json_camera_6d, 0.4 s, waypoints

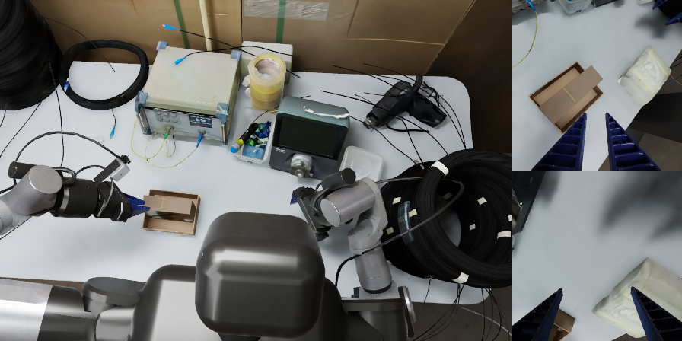R 124 129 1133, -25 19 95, 44 90 -6, 82. L -284 89 1033, 63 11 77, 62 53 -58, 25. Camera 1224, 0 -36 -93
{"right": {"position": [0.124, 0.129, 1.133], "rotation": [0.863, -0.405, 0.302, 0.442, 0.895, -0.061], "gripper": 0.082}, "left": {"position": [-0.284, 0.089, 1.033], "rotation": [0.471, -0.842, -0.264, 0.620, 0.529, -0.580], "gripper": 0.025}}

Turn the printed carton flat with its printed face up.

{"right": {"position": [0.110, 0.126, 1.132], "rotation": [0.910, -0.251, 0.331, 0.309, 0.941, -0.137], "gripper": 0.080}, "left": {"position": [-0.289, 0.095, 1.034], "rotation": [0.338, -0.906, -0.256, 0.668, 0.422, -0.613], "gripper": 0.024}}
